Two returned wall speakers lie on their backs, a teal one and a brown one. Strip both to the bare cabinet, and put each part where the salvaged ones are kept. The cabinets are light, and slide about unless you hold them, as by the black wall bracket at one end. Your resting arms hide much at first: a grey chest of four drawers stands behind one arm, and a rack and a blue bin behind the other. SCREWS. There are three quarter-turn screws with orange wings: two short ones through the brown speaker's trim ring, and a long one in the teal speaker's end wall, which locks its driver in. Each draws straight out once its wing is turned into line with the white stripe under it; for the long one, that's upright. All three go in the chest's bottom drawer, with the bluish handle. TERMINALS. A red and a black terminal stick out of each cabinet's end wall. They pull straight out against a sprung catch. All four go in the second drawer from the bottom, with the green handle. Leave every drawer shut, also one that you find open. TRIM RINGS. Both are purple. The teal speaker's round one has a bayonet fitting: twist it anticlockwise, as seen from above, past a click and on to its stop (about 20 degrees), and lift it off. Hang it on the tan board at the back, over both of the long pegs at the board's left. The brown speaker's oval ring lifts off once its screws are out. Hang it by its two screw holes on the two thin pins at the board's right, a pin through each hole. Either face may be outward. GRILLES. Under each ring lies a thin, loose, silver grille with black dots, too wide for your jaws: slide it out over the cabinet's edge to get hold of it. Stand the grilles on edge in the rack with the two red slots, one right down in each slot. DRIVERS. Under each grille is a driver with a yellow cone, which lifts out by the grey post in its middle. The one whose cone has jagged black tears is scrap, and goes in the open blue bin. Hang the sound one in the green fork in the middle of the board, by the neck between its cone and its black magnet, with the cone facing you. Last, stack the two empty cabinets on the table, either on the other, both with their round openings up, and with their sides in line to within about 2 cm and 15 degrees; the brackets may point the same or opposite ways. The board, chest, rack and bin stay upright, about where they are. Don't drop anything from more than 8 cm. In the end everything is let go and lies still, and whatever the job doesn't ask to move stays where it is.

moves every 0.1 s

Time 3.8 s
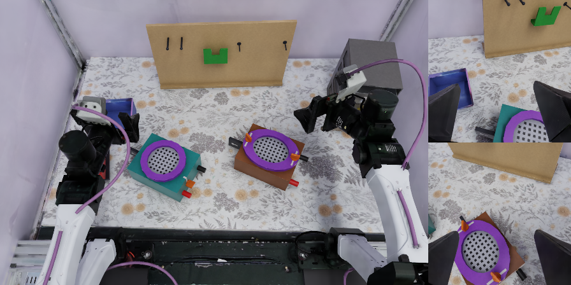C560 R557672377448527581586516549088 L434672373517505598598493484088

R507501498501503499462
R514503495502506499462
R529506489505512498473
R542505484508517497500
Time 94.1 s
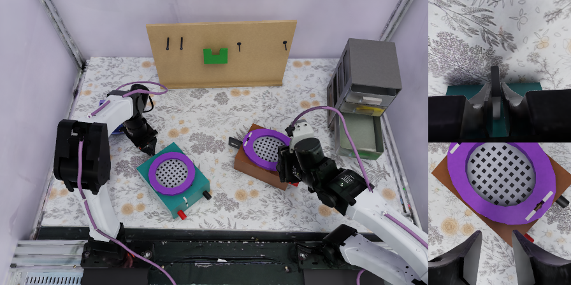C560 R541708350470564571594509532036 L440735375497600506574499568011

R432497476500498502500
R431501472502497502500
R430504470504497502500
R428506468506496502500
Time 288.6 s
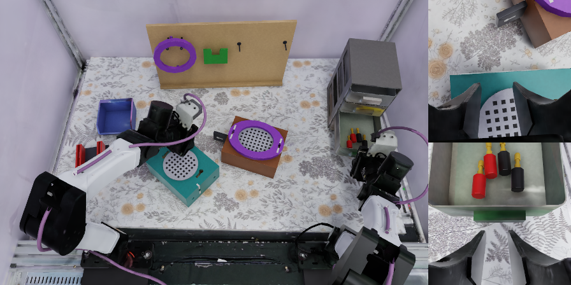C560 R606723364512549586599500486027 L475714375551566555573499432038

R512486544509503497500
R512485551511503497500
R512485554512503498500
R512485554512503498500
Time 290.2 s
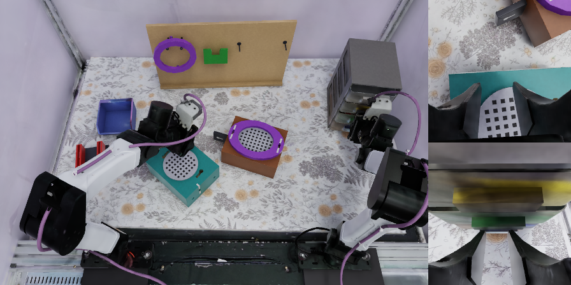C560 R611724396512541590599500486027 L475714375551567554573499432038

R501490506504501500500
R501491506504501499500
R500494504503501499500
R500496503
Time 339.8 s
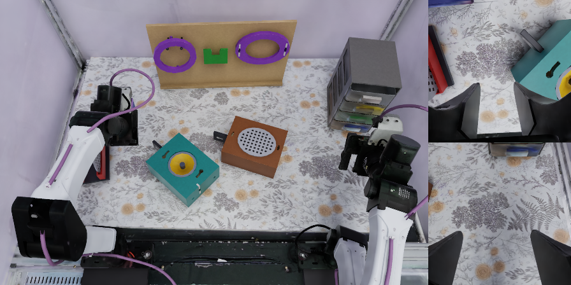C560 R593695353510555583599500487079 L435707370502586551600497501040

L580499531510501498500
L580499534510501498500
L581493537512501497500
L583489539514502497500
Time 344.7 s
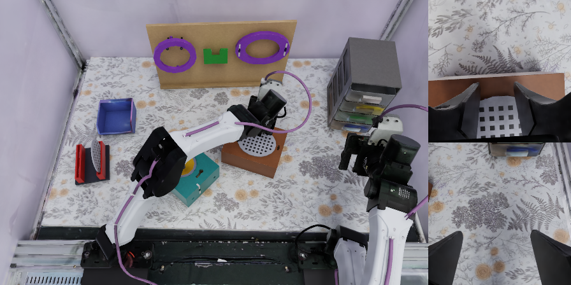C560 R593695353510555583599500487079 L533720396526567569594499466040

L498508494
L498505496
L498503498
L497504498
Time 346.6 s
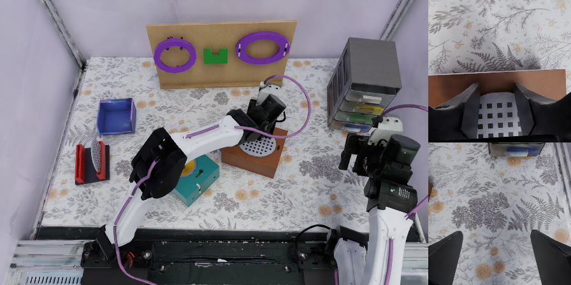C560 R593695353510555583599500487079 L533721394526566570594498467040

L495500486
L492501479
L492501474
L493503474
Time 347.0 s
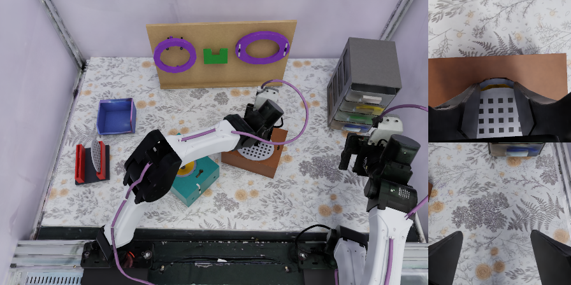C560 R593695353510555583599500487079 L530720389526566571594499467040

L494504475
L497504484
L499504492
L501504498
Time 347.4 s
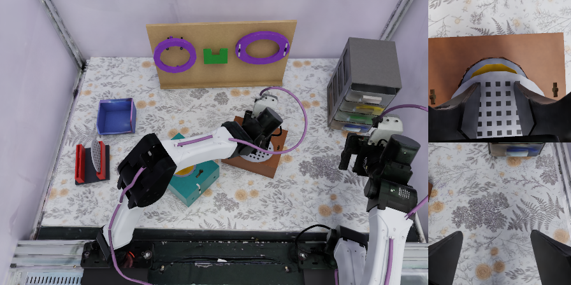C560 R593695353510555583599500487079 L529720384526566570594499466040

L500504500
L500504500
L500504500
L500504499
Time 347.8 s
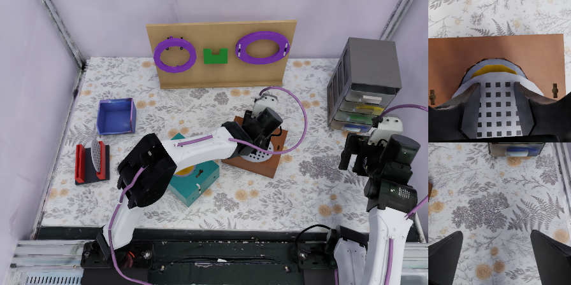C560 R593695353510555583599500487079 L529720384526566571594499467040

L500504499
L500504499
L500504499
L500504499
L500503499
L500503499
L501500501498500501493
L501497504498501501493
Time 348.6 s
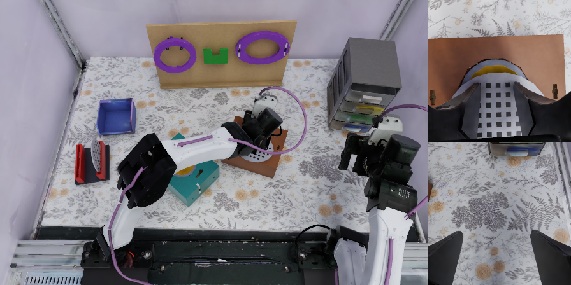C560 R593695353510555583599500487079 L529720384526566571594499467037

L504497511498500501494
L509497518
L511499522
L508504522
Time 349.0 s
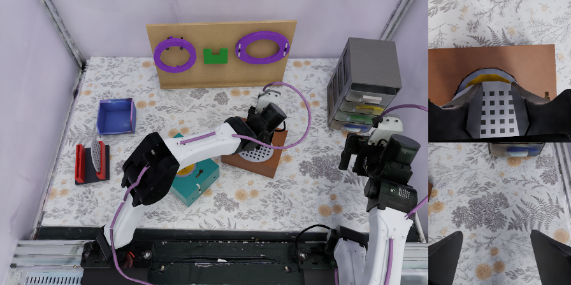C560 R593695353510555583599500487079 L532719387526566570594497467034

L502510516
L501511511
L502506508
L502504507
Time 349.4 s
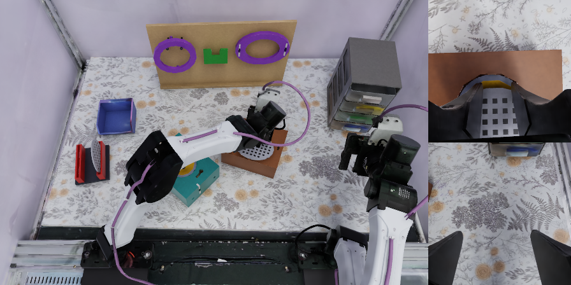C560 R593695353510555583599500487079 L531721388525567570595498468034

L500504502501501500500
L499503498
L496504491
L494502486
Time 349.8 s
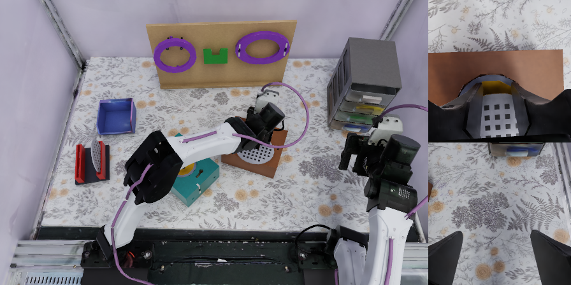C560 R593695353510555583599500487079 L531722388526566570595497468034

L491502482
L492500481
L495497485
L496499488499502503500
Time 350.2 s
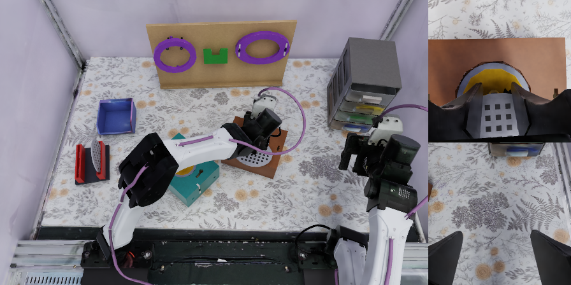C560 R593695353510555583599500487079 L529722384526565571595497468034

L497500493499501503500
L496499496
L496499496
L497499496
L497499496
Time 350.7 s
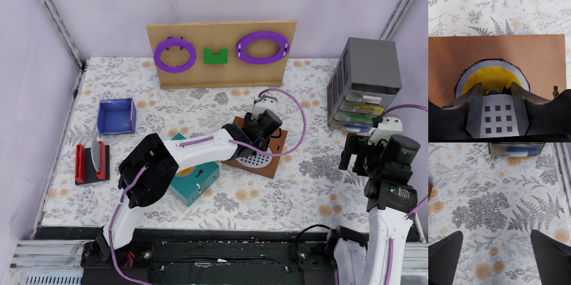C560 R593695353510555583599500487079 L529722384526566571595497468034

L497499496
L497499497
L498499499
hold
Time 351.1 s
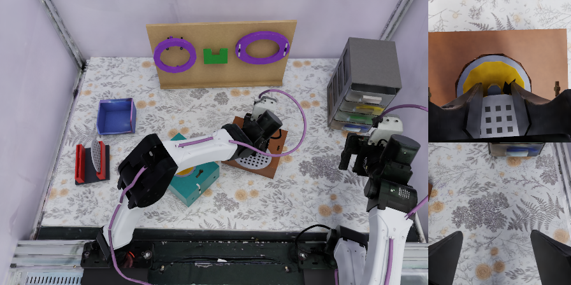C560 R593695353510555583599500487079 L528722382525567570595498467034

hold
L500498501
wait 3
L501499501
hold
hold
L501494504500501501500
L501488507
L502475508502503503500
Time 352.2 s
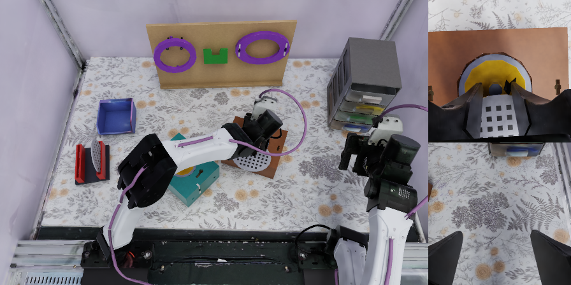C560 R593695353510555583599500487079 L528721382524568569594500467034

L505465508505505503500
L509458501514514507500
L509455494523521511500
L504457483532527518500
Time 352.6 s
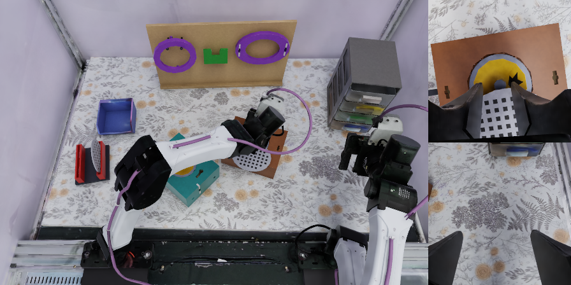C560 R593695353510555583599500487079 L527714380526565571588514455034

L504460474538531522500
L501469473540530523500
L498477476541526522500
L496482479540523520500
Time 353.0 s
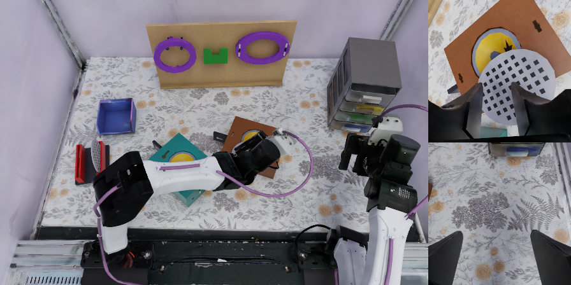C560 R593695353510555583599500487079 L524712366536551578559552439034

L496483480539521518500
L497480480537520516500
L498477479536520514500
L497478479535518512500
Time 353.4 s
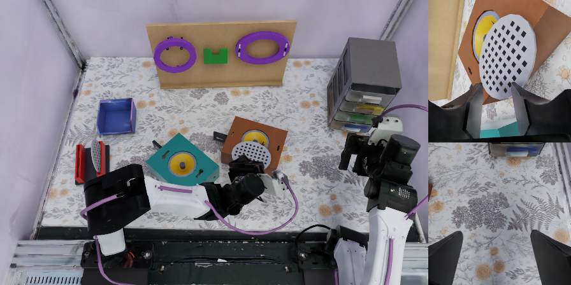C560 R593695353510555583599500487079 L519716357544538581526581447034

L496480479533517510500
L495486480530513508500
L494490482528511506500
L494497483525508504500
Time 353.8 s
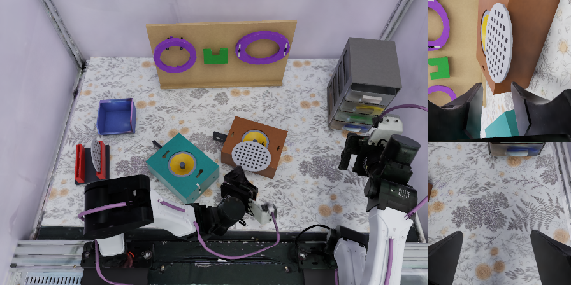C560 R593695353510555583599500487079 L515717348553526581503595468034

L492508484522507505500
L496513492518505505500
L501510500514504503500
L508500510510502498500
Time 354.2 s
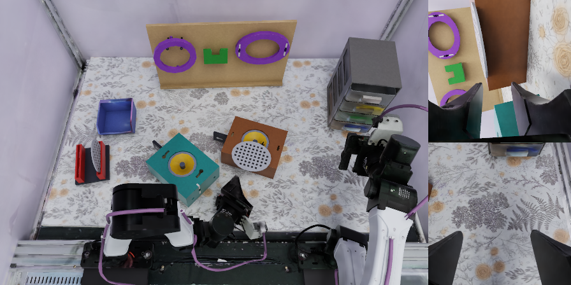C560 R593695353510555583599500487079 L513725345556521580488598483034

L511496514506501495500
L510493513503500494500
L510493510502500493500
L510495505501501493500
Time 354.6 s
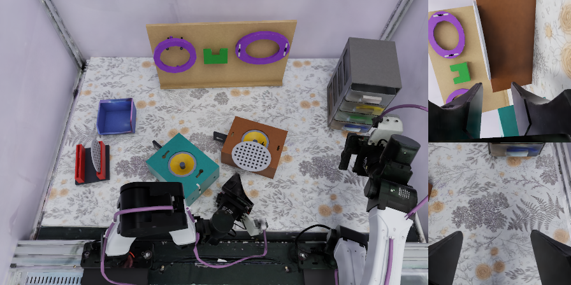C560 R593695353510555583599500487079 L513724347555518581487598487034

L509496503501502493500
L509497503500502494500
L508498503500502494500
L507498503500501495500
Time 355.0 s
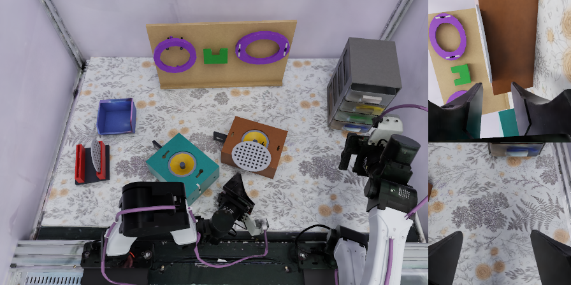C560 R593695353510555583599500487079 L515724347557517581489599488034

L505497503500500495500
L503497501500500496500
L501497501
hold
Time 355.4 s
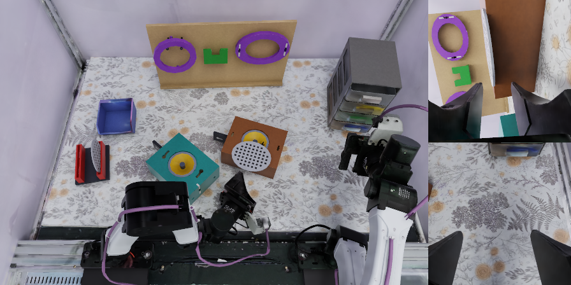C560 R593695353510555583599500487079 L516723348558514580493599488034

hold
L499502500
L499502500
L499502500
L499502500
L499502500
L499502500
L499502500
L499502500
L505502506500501502500
L510503513
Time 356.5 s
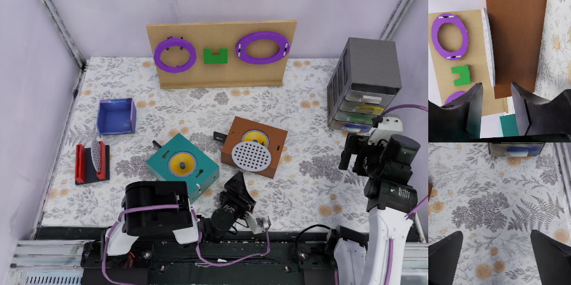C560 R593695353510555583599500487079 L516723349558514581493599488034

L514501519
L516500521500500501500
L516499518
L516500515501502502500
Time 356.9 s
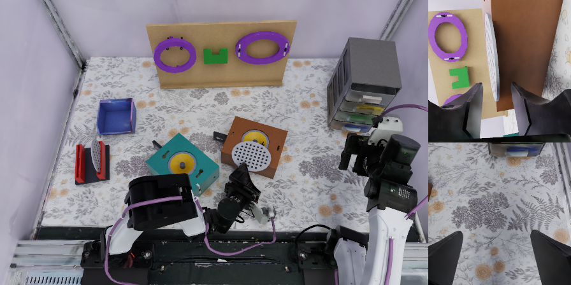C560 R593695353510555583599500487079 L520723356556513582495599487034

L511501509501502503500
L507502504501502504500
L504501500501502503500
L504500499501502503500
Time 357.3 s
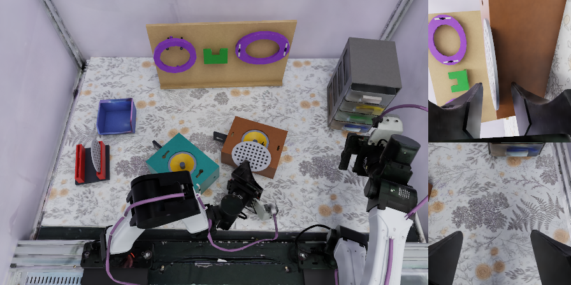C560 R593695353510555583599500487079 L521723358556514582494599487034

L504499499
L503499499
L503498500
L502498500
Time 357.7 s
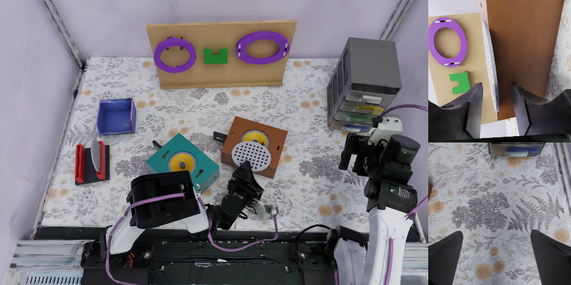C560 R593695353510555583599500487079 L522724357557515581492599487034

L501498500
hold
hold
hold
hold
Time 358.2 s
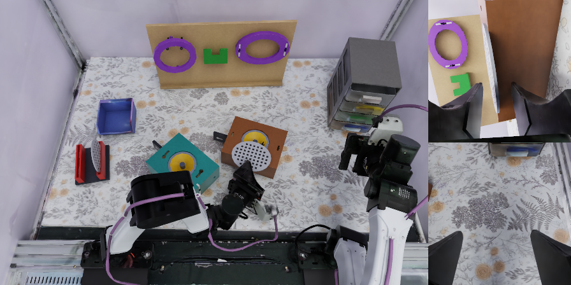C560 R593695353510555583599500487079 L522724357557515580491599488034

L500499500500500499476
L500499500500500499476
L500499500500500499483
hold
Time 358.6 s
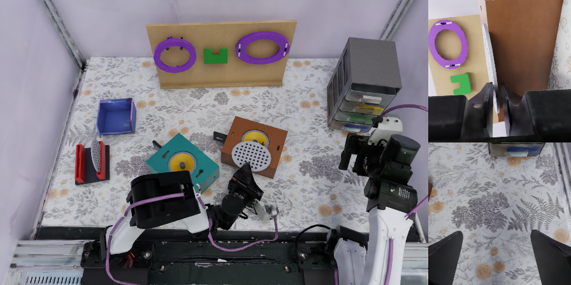C560 R593695353510555583599500487079 L522724357557515580491599488010

hold
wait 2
L500497500500500500491
L499495500499500501491
L499483500500500500495
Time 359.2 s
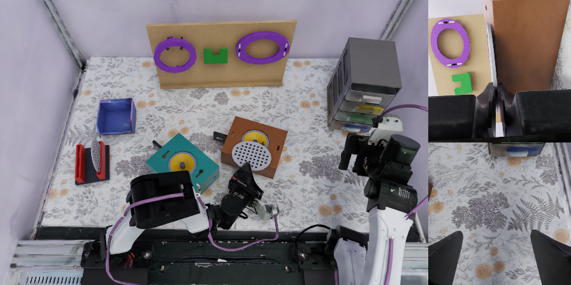C560 R593695353510555583599500487079 L522722357557513581493599488004

L499475500
L498474499
L498473500
L499481500
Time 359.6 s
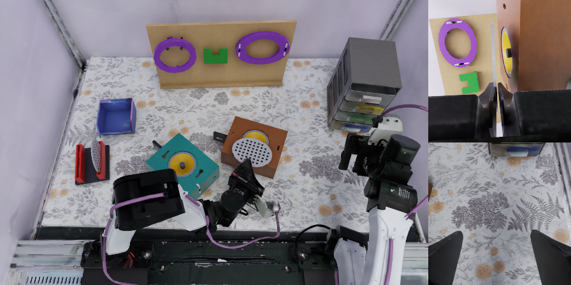C560 R593695353510555583599500487079 L522715357558514580493599488003

L500491500
L500497500
L501496500
L501494500
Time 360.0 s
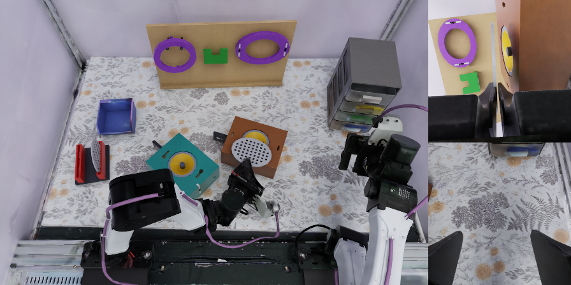C560 R593695353510555583599500487079 L522715357557516580490599487003

L501493500
L501493500
L501493500
L501494500
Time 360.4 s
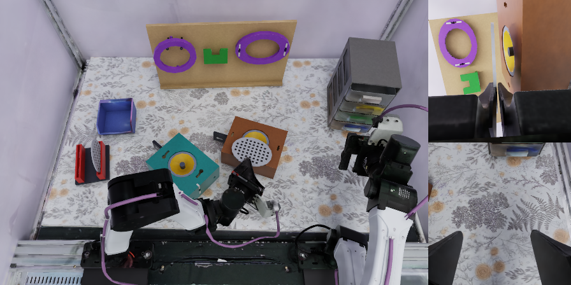C560 R593695353510555583599500487079 L522714357557516580490599487003

L501496500
hold
hold
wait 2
L491500503497497500498
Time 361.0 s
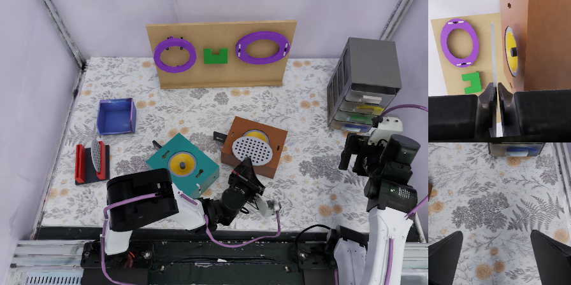C560 R593695353510555583599500487079 L522713357557515580491599488003

L482500507494495501498
L466493514490490500498
L451488521486486500498
L442488523484484500498
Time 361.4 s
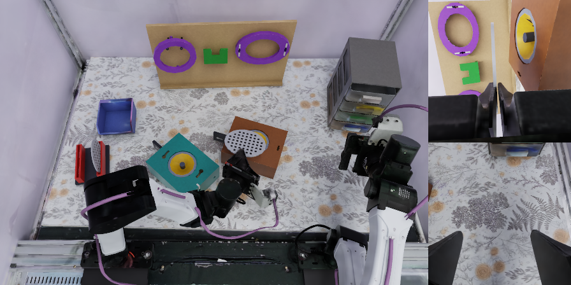C560 R593695353510555583599500487079 L515705362552518584498598480003

L439493522483483502498
L440501520481484504498
L443506519480485505498
L445502519479485504498
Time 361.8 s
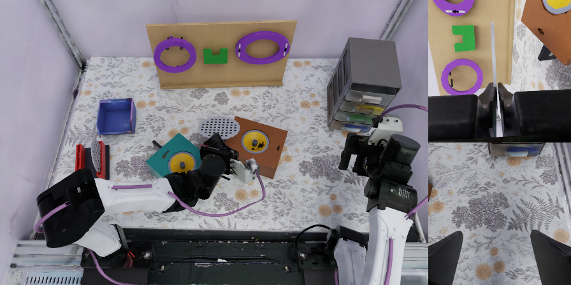C560 R593695353510555583599500487079 L497697370537528588506594468003

L446495519479485501498
L444493517479484499498
L440494515478483498498
L436497511476481496498
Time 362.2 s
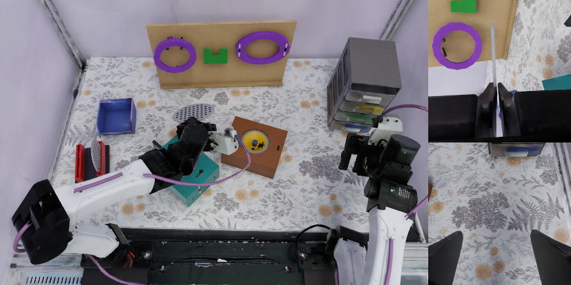C560 R593695353510555583599500487079 L479687378523538589520588457003

L433498507475480494498
L431500501474478490498
L430502496475477487498
L430506489475475484498
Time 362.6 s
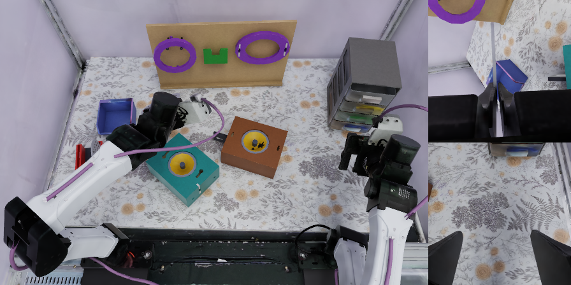C560 R593695353510555583599500487079 L456680382507552585543576451003

L431509484476474481498
L432511480476474479498
L433511478476473478498
L434510477477473477498
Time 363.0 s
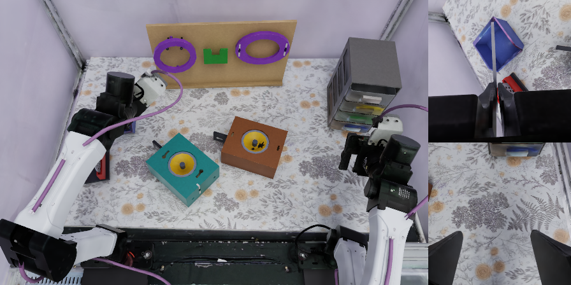C560 R593695353510555583599500487079 L431676378494564576571557458003

L437509477477473476498
L439513479477473475498
L440516482476474474498
L443520485478475474498
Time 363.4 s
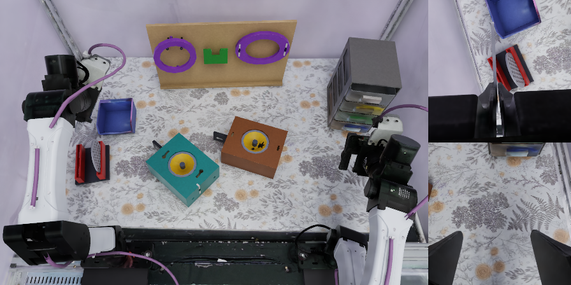C560 R593695353510555583599500487079 L406672373485575564592535481003

L445521487481476474498
L454535489485478476498
L461547492488480478498
L472567491491483480498
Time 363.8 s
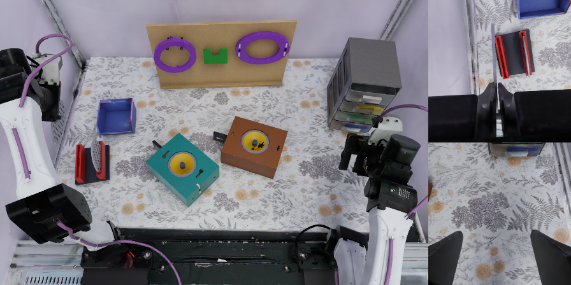C560 R593695353510555583599500487079 L388677370484584552599516504003

L478582492493485481498
L485585494494488484498
L488575498497491488498
L494555504499496493498
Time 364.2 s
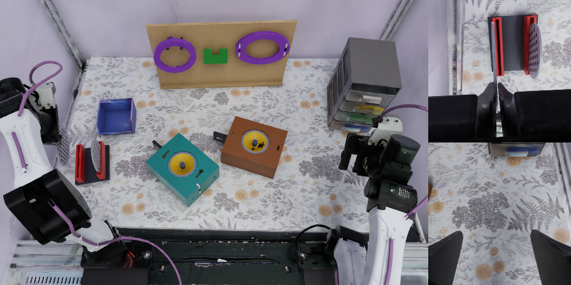C560 R593695353510555583599500487079 L383699364489589543598504517003

L498545505499498494498
L501532505499500495498
L502524504498500495498
L502520502498500495498
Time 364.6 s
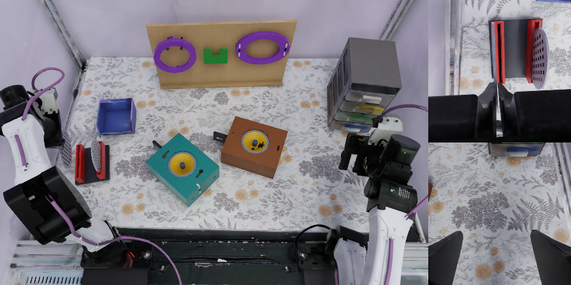C560 R593695353510555583599500487079 L382704365489589545598503519003

L503519501497500495498
L504520500496501495498
L504520499496501494498
L504519498496501495498
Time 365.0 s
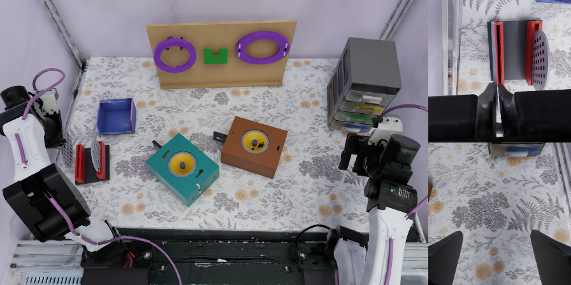C560 R593695353510555583599500487079 L382707366491589544598501518003

L503512498497500496498
L502504499
hold
L500498500
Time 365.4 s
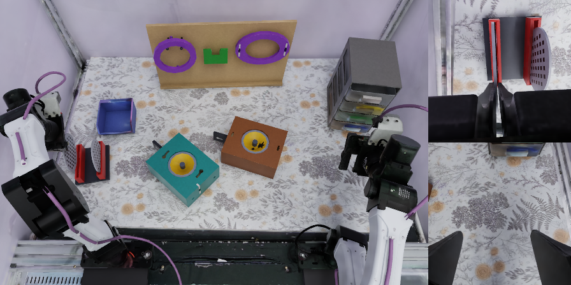C560 R593695353510555583599500487079 L383710365493590542598499518003

L500498500
L499498500
L499498500
L499498500
L499498500
hold
L499498500
hold
L501500499
L503503498
L503503498
L503503498
L502503498
L502503498
L502503498
L502503498
L502501499
hold
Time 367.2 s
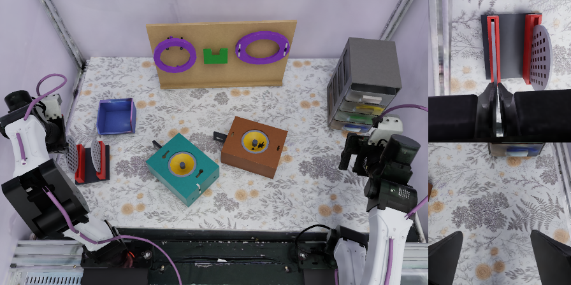C560 R593695353510555583599500487079 L383711364494591541598498519003

L500497502
L500497501
L500498500
hold
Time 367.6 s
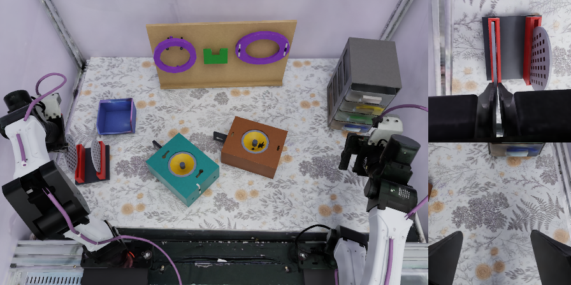C560 R593695353510555583599500487079 L383710365493590543598499519003

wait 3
L500503500
L501505501500501500498
L501508501
L500510501
